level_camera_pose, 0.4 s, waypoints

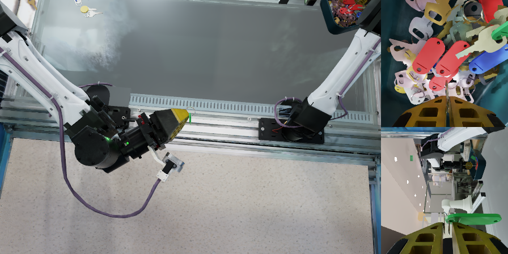R -16 500 130, 86 -1 50, 2 100 -1, 5. L 537 681 555, 1 100 3, 64 2 -77, 1. Camera 752, 0 98 20, 100 0 0
R496625282586499550502600499005 L634670389501600503564502423001

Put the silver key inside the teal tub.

R496625282587499550502600499000 L636674389502600501564499423000
